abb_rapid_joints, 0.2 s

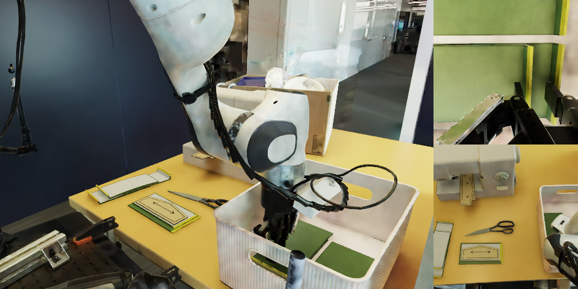R joints -50 40 27 -115 -34 147 -96, 549 -219 45, -1 -1 -100, -99 -12 1, 31. Camera 73 -566 493, 63 70 -33, 75 -66 0
MoveAbsJ [-50.0,40.0,27.4,-114.7,-34.0,146.9,-96.1], vmax, fine, tool0;
g_MoveTo 31.0;

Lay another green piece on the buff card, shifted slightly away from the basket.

MoveAbsJ [-49.9,41.2,27.2,-113.8,-34.1,147.2,-96.1], vmax, fine, tool0;
g_MoveTo 31.1;
